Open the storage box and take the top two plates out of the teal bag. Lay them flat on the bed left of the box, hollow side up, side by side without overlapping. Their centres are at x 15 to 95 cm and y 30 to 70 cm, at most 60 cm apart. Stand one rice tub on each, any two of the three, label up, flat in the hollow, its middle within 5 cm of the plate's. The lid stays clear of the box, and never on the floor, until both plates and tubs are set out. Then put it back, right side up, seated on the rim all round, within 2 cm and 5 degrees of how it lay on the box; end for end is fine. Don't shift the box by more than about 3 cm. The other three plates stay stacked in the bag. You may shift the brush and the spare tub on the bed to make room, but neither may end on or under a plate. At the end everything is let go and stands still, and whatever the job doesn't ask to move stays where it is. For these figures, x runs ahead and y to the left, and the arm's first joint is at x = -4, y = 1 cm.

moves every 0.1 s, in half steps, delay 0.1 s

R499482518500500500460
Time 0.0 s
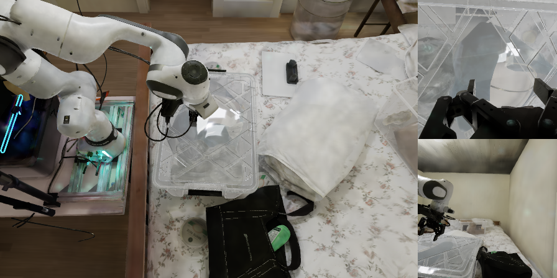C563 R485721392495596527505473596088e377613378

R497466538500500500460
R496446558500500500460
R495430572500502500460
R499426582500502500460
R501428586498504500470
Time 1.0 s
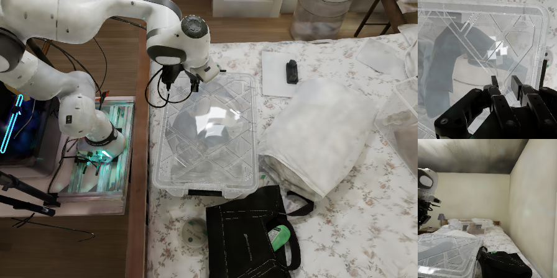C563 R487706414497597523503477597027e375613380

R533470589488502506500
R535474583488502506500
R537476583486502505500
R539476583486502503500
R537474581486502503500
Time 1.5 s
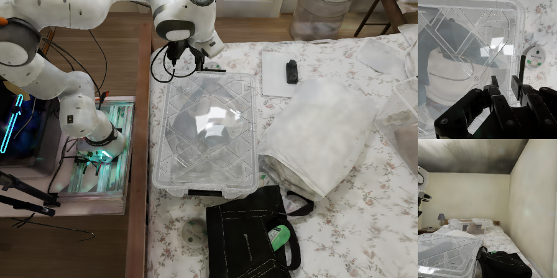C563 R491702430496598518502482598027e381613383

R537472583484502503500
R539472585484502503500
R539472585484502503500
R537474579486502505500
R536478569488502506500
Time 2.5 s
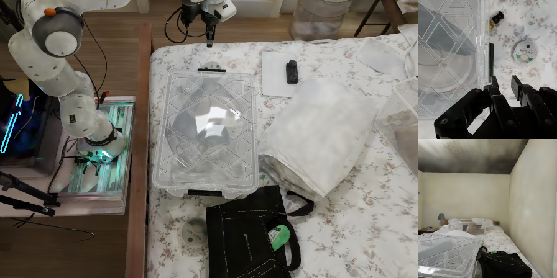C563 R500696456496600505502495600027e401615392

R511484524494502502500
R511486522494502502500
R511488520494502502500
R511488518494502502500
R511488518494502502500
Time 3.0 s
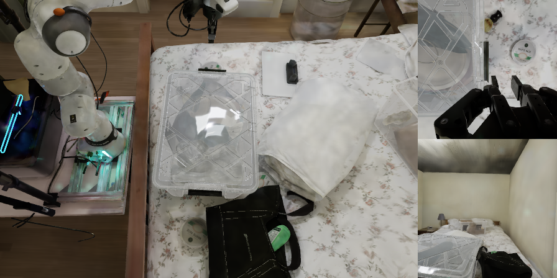C563 R502695461495600503502498600027e405616393

R509490514494504502500
R508490508
R504492504
R504492502
R502492500
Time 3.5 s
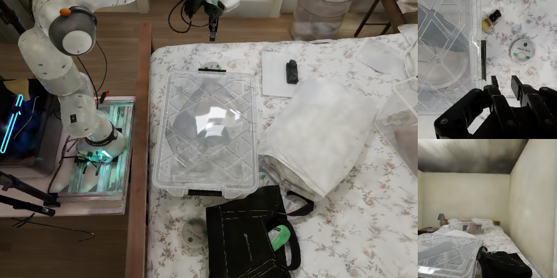C563 R502694463495600501502499600027e407617395

R502492500
R502492502
R502496502
hold
hold
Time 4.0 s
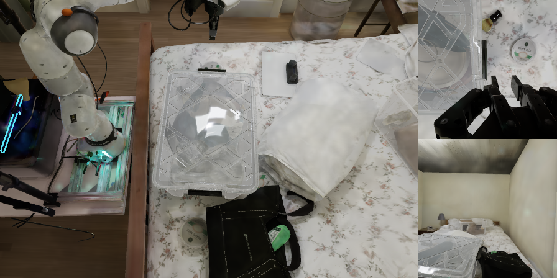C563 R503693463495600500503500600027e408617395

hold
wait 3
R494506500498498502500e500500502
R480530499486494505500e514506510
R460560497470490513500e533516523
R442592496451486518500e557528538
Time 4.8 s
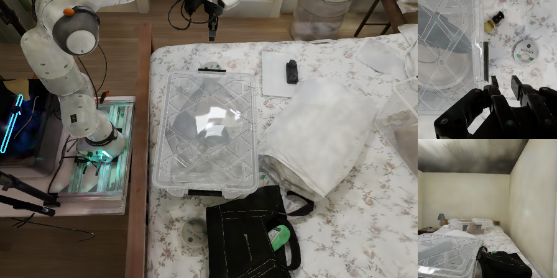C563 R502694462494600498502502600027e409617395

R430612493437482522500e578544555
R430618491425478521500e594560569
R436610486415478515500e601576582
R448594486412476507500e603590590
R462574493412476497500e599602594
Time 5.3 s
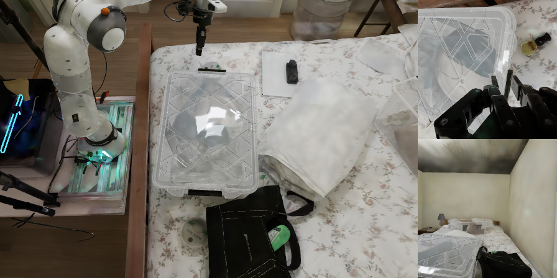C563 R487714457486585449486549586027e421625406

R476556503416476487500e589612595
R486540513425478479500e577616593
R491528524433480474500e563616586
R493520532445484472500e549612578
R493516534457488474500e538600565
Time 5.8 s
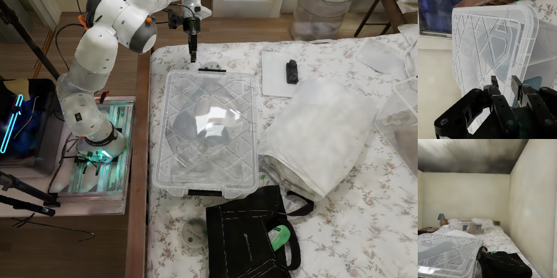C563 R482722457507546411485588545027e434643421

R493512532469492479500e526582551
R493510524481496485500e517560535
R493506514490498494500e511536518
R496504508
R496500504
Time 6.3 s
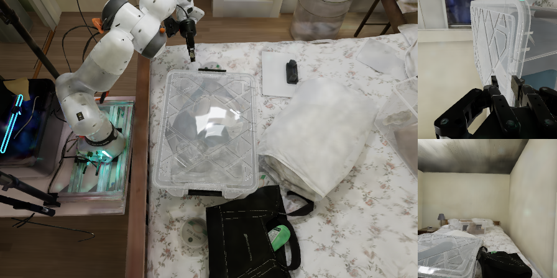C563 R482723461518527405496596527027e439655430

R496500504
R494502502
R494504502
R496504500
R498504498
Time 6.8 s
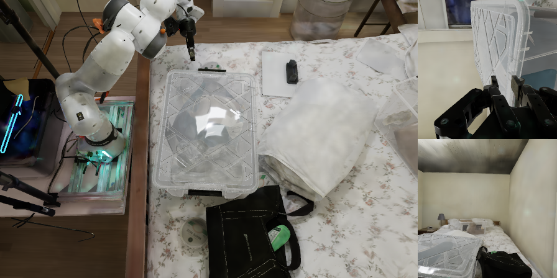C563 R481723461518527405496596527027e439656430

R498502496
hold
hold
hold
hold
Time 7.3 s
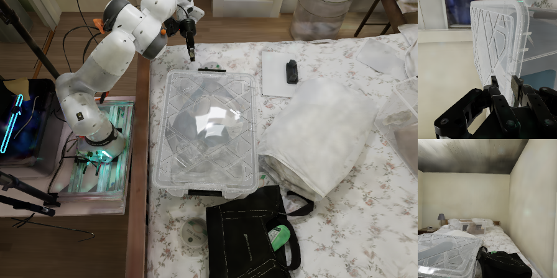C563 R481724461517527405495596527027e439657430

hold
R496510494496500502500
R496522488492500500500
R495532484486500499500
R497540482484500497500
R497542482482500493500
R499540484482498491500
R499532482484498489500
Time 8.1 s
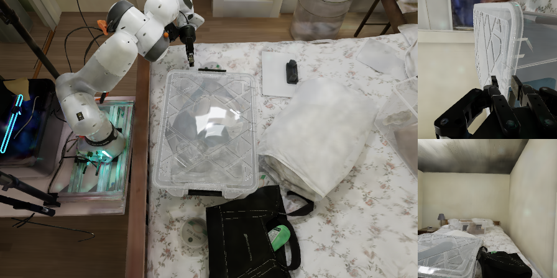C563 R480729458516522404493597521027e441660431

R501522482486496490500
R503510480490496488500
R507502478494496488500
R507494478496496490500
R509488476498496490500
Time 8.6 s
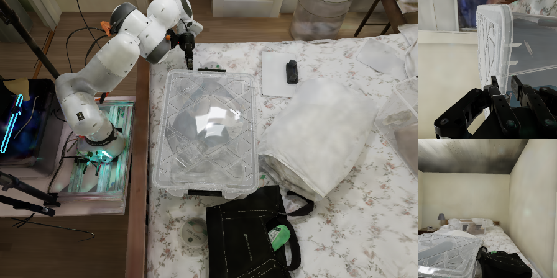C563 R479734455516515402493599514027e442663432

R509476478500496490500
R509466484500496490500
R508454490500496492500
R508446492500496492500
R507442486504496494500
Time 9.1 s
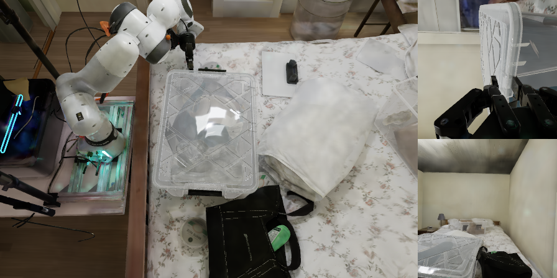C563 R479732453516514402495599513027e442661430

R507442478506496496500
R507442462510494498500
R506444450514494499500
R507454426522490501500
R505464408528488503500
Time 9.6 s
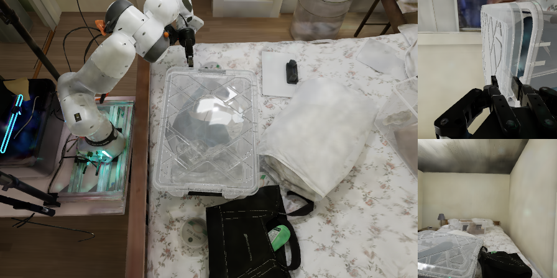C563 R480724449516519403495598519027e442653424

R504468398530486503500
R500478388528486503500
R496488382524484501500
R494498386520484501500
R492504388518486501500
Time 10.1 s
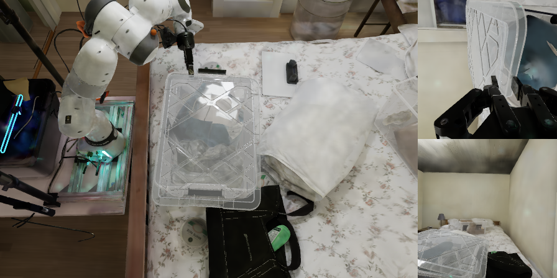C563 R481722434519538410490592537027e436635404

R494506396516488501500
R495504408514488499500
R497498424510490498500
R498502444506492496520
R497508460502492496520
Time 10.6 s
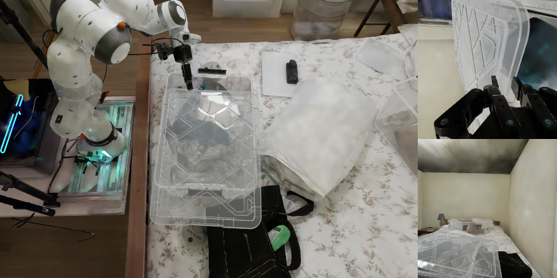C563 R480725419521549415486587547028e423622393

R499514474502494496518
R501510484502496498508
R504510490
R508510492
R510514492
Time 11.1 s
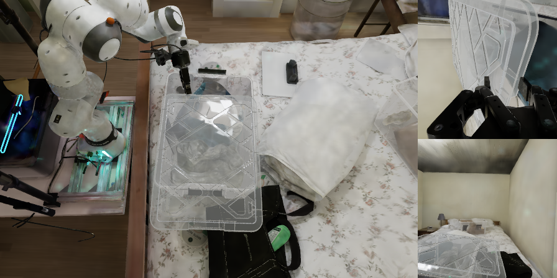C563 R478728415522548415485587546047e418620392

R510518492504498496500
R510520490506500496500
R512518492504500496500
R512512494504500494500
R512510496504500494500
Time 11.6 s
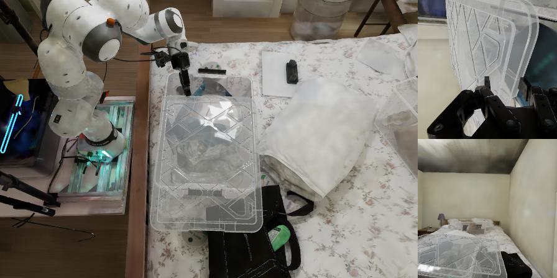C563 R478730414522549416484587547047e418620392

R512510498504498494500
R512510498504498494500
R512510498504498494500
R512506498504498494500
R510502498
R506498500
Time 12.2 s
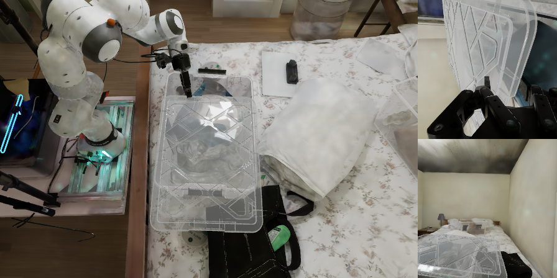C563 R479731414523550417485586548047e418620392

R504496500
R500494500
R500496500
hold
hold
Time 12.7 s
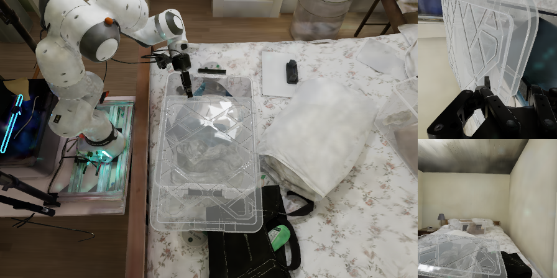C563 R480731414524550417487586549047e417620392

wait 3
R500508494
R500512488500498502500
R503516482
R505512484
R507510482498498500500
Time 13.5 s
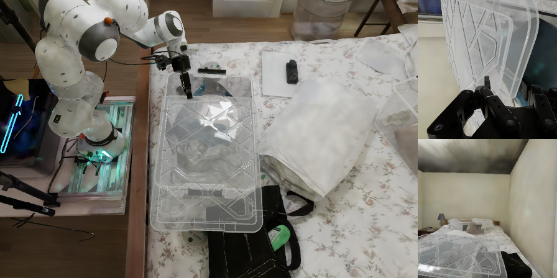C563 R479732412524550417486586548047e417620392

R507510482500496500500
R507510482
R507510480
R507506482498496500500
R506504488
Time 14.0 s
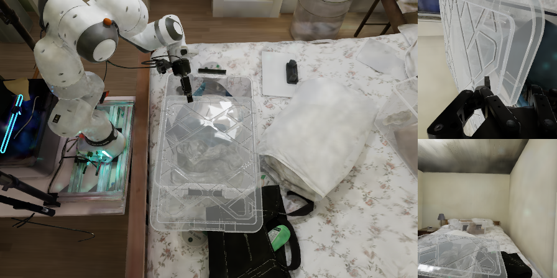C563 R480734410525551417485586548047e416619392

R504502494
R504500496
R504500498
R504500498
R504500498
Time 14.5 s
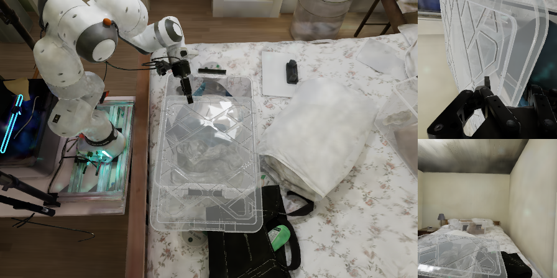C563 R480735409526550417485587547047e416619392

R504500498
hold
hold
hold
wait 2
R500500500500500500460
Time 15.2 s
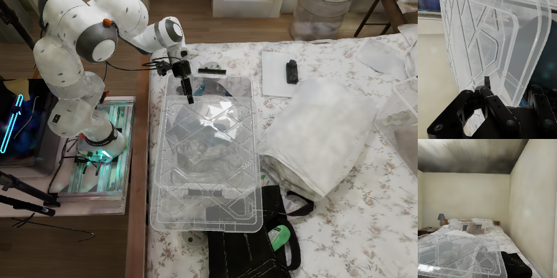C563 R481735409526550417485587547047e416619391

R500500500500500500460
R500500500500500500460
R500500500500500500466
R498500500500500500472
R498502500500500502473
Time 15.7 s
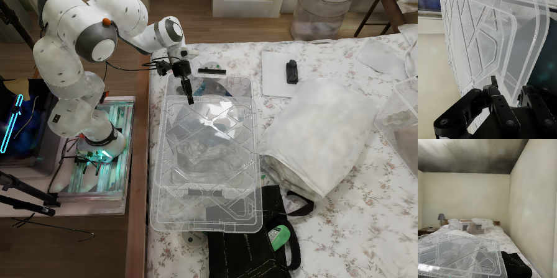C563 R481734409527550417485587547027e416619392

R498502500500500502474
R498504500502500502474
R498504500
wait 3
R498486502496500500490
R498470502488500498490
R498448502480502493490
R500428502472502491490
R502416506468502489476
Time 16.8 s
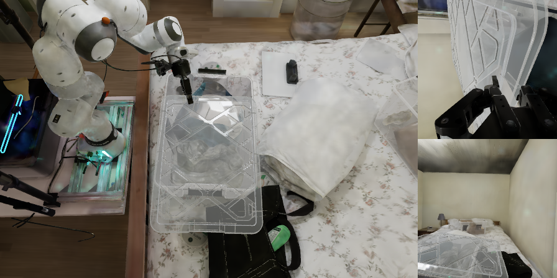C563 R480731408527545415485589543023e415619392

R504414508466500487479
R504406510462500487482
R503398514458500486485
R503392518457500484487
R503390522455500484490
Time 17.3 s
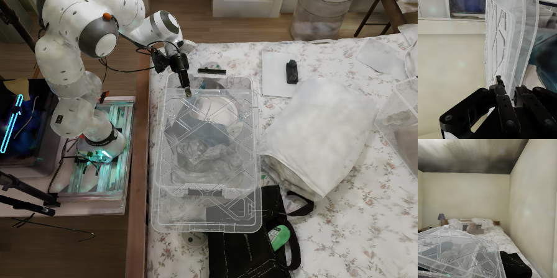C563 R480715405530524408492597523010e416620395

R505406522460500487492
R505410518462500487493
R505426514470502489493
R504436510476502489493
R502446510480502491493
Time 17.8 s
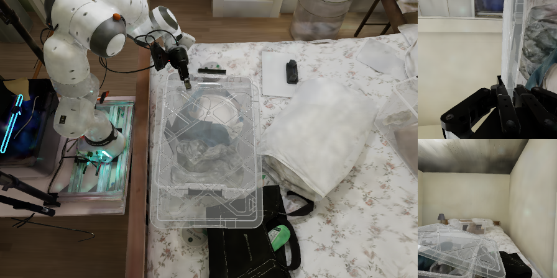C563 R481707407531509405496600508008e419622397

R500450510482502491493
R500450510482502491493
R500450510482502489493
R498454506484502491493
R494464500488502494493
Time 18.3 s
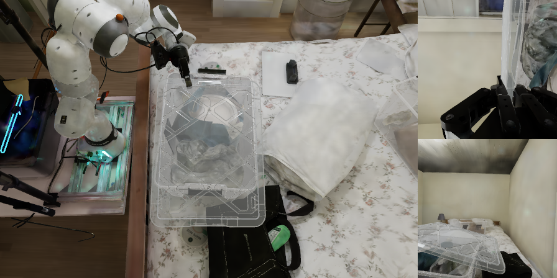C563 R481704408531506405497600505008e421622398

R494474494490504496493
R494482490494504496493
R496490492
R498496494
hold
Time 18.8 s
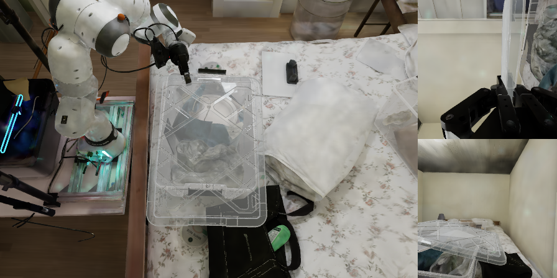C563 R481700408530500405499600500008e421623399

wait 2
R528498507500496500493
R558494514500492500493
R573494519502490500493
R585496523502490504493
R591500527502490506493
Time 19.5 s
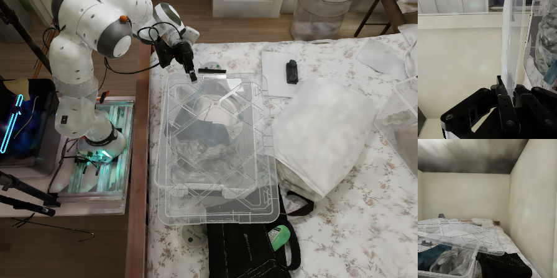C563 R488698410534499406502600499008e423624398

R595502531504490506493
R597504534504488506493
R599504536504488508493
R599504536504488508492
R599506538504486508492
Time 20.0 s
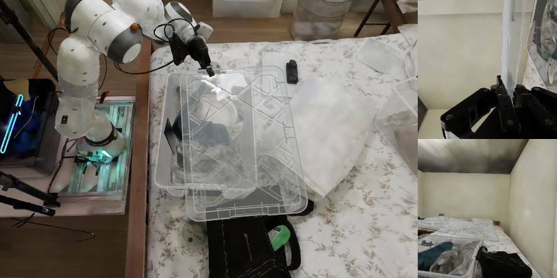C563 R504696414539499408502600499008e430628398

R601506538504486508492
R601508538504486508492
R603510540504486506492
R605512540504486506492
R605514540504484508492
